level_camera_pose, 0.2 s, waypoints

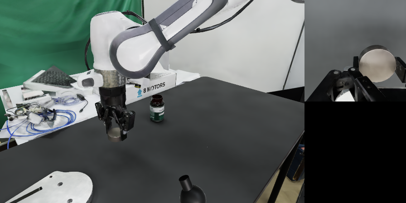R -113 359 504, 0 100 -1, 83 0 -56, 54. Camera 463, 0 44 90, 100 0 0
R472590376500600499583500444054

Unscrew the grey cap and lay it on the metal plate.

R467592369500600500583500444014
